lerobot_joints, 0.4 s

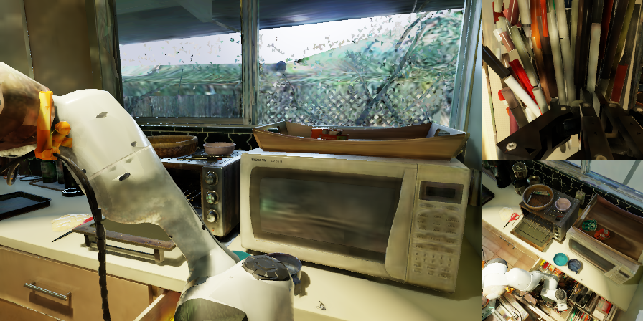R joints -30 38 -16 -115 24 152 19, 396 -440 -143, 0 0 -100, 99 12 0, 8. Camera 25 -605 436, 86 48 -19, 48 -88 -1
{"j1.pos": -30.4, "j2.pos": 38.2, "j3.pos": -16.2, "j4.pos": -115.2, "j5.pos": 23.7, "j6.pos": 151.9, "j7.pos": 18.5, "grip.pos": 9}

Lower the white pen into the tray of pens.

{"j1.pos": -30.0, "j2.pos": 37.9, "j3.pos": -16.6, "j4.pos": -115.3, "j5.pos": 23.3, "j6.pos": 151.2, "j7.pos": 18.9, "grip.pos": 30}
